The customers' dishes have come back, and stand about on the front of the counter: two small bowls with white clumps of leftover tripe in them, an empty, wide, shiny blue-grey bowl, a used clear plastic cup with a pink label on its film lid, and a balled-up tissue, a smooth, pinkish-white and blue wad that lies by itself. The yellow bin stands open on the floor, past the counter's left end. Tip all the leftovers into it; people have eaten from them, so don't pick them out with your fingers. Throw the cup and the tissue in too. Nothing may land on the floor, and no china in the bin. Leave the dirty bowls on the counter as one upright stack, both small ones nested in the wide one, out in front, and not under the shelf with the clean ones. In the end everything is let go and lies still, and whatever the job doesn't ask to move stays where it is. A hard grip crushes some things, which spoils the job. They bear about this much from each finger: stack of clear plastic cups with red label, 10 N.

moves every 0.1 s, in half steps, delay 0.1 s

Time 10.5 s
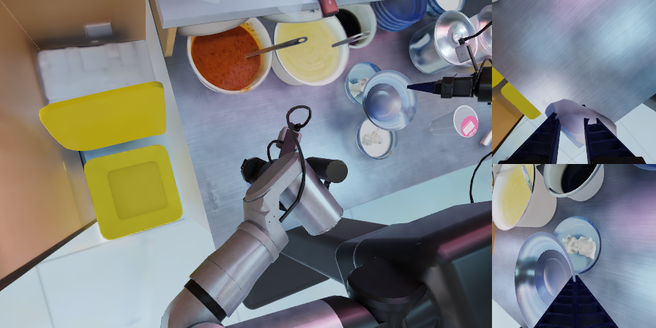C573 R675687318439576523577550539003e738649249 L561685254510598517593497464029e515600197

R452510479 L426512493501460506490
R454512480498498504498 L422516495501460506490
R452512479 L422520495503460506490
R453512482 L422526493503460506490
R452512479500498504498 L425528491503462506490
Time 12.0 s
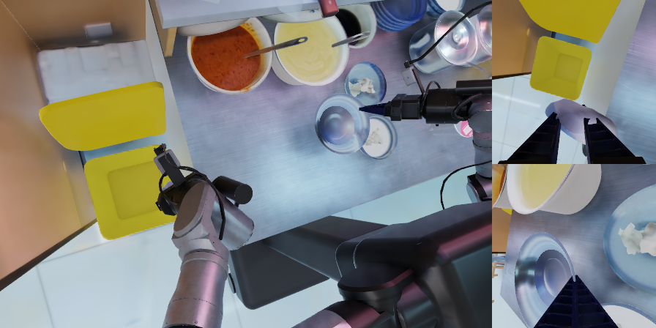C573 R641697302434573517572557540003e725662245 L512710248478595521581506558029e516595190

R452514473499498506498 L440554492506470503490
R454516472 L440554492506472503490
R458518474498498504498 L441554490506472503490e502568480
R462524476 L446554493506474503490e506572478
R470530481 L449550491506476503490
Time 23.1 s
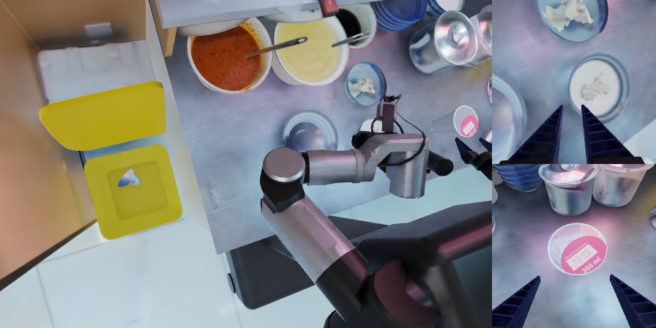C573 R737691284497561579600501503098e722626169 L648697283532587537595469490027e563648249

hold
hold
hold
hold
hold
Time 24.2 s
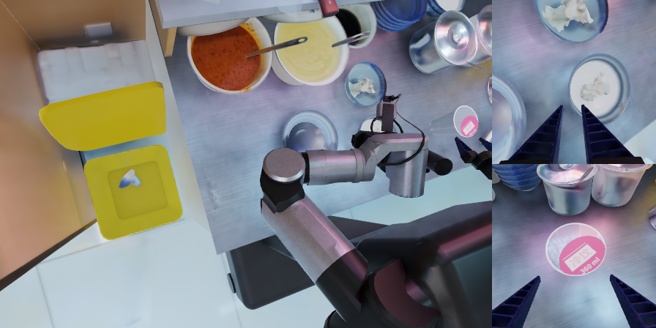C573 R737692285498561579600500502098e722628170 L648698283532587537595469490027e563649249

R503542551 L516546520498498500500
R500532544500500500500 L511538515
R498532544 L513538513
R499540552 L516546518
R497528536e513528531 L509536509
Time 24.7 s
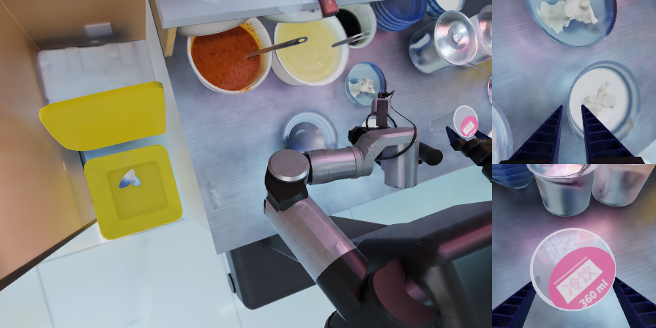C573 R738700296499562579600499502098e724640178 L652707288532587537595469491027e566651249

R499512516e511506513 L502516504
R501506506 L504506502
R500504504500500500495 L502504500500500500473
R500502502502500500495 L502502498500500500473e497494506
R500500502502500500495 L502500498502500500486e497494506
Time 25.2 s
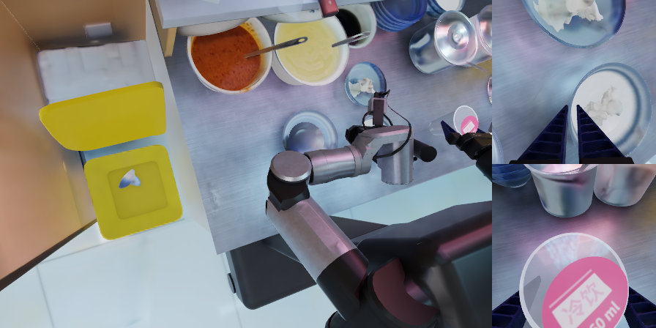C573 R738703300499561579600499502095e726644182 L653711289532587537595469492009e568652248

R500500500500502500495
R500500500500502500495
R498498502500500500495
R500498502500500500495
R502500502500500500495
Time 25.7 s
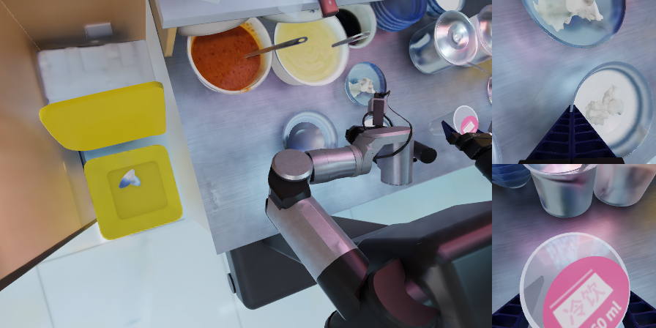C573 R738704300499561579600500501087e725644182 L653711289531587538595469492003e568651249

R502500500500500500495
R502500500500500500495
R502500500500500500495
R502500498500500500495
R500496498500500500509 L498470500
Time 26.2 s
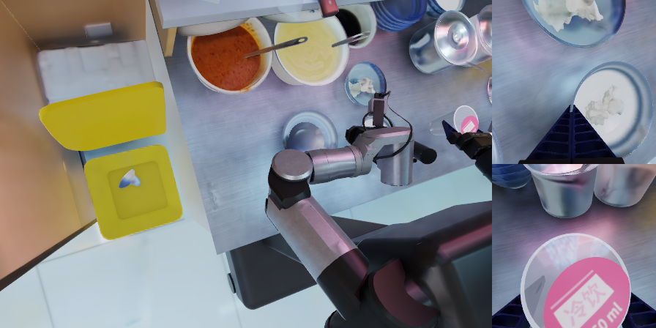C573 R738703300499561579600500501085e726644183 L653711289531587538595470491003e567651249

R500492498 L496440500
R500488500 L500420504
R500488500 L484426499
R498486500 L468432497
R498490500 L474456498
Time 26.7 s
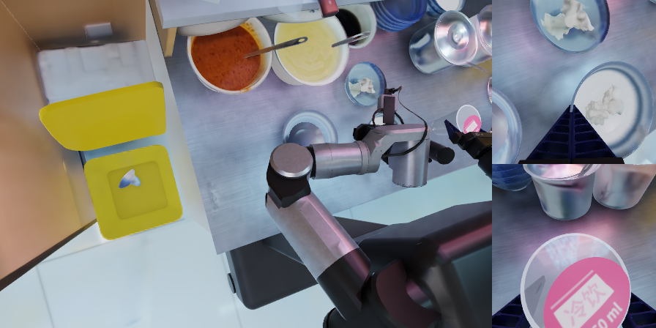C573 R738701300499561579600500501085e726643182 L649697287531588537595470492003e565646251

R498488500 L466470495
R498486498 L447476487
R498484498 L439476488
R500486500 L441478486
R498484500 L437480486
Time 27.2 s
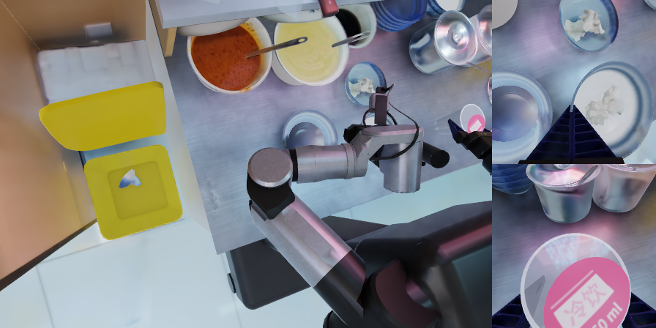C573 R738698300499561579600500501085e727642182 L636690285531587538595470491003e553643248

R498484500 L441480486
R498484498 L441482485
R498484498 L437482486
R498484500 L439484486
R498484500 L439486486
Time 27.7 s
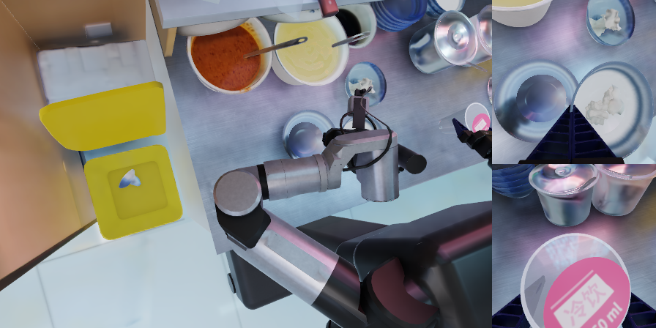C573 R738694300499561579600500501085e728641181 L619687281531587537595470491003e537638239

R500484500 L435488486
R500486498 L437488486
R498484498 L437490486
R498484498 L437492486
R498486500 L441492488e464470434
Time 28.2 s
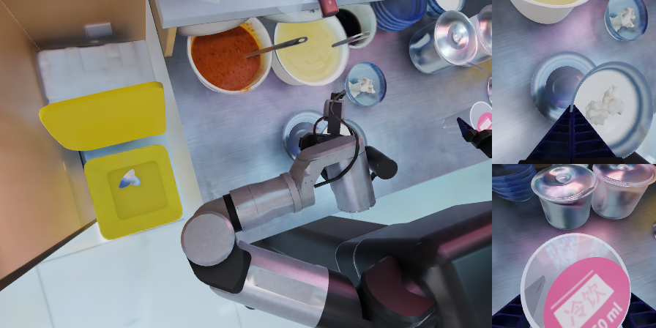C573 R738689300499561579600500501085e729639181 L601684277531587537595470491003e523629223

R498492500 L464494495e482486458
R498492500 L472496495
R498492500 L472496495
R498492498 L470496495
R498494498 L476496496
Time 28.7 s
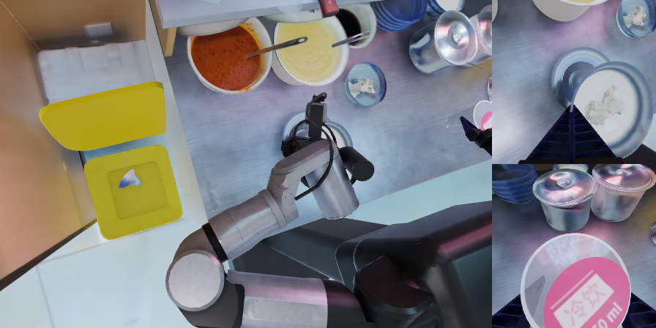C573 R738687300499561579600500501085e730638181 L593684275531587537595470491003e518623213

R498496498 L480498498
R498498500 L486498499
R498498500 L488498499
L488496501
R498496500 L490498501
